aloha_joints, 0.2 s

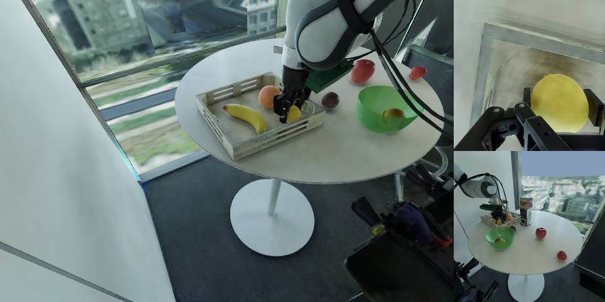R joints 11 24 4 -120 -3 146 6, 563 154 26, 0 0 -100, -21 98 0, 59. Camera 162 535 449, 63 -26 -73, -45 -89 -7
[0.197, 0.427, 0.068, -2.102, -0.050, 2.543, 0.110, 0.66]

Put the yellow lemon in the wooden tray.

[0.195, 0.423, 0.068, -2.106, -0.049, 2.545, 0.107, 0.84]
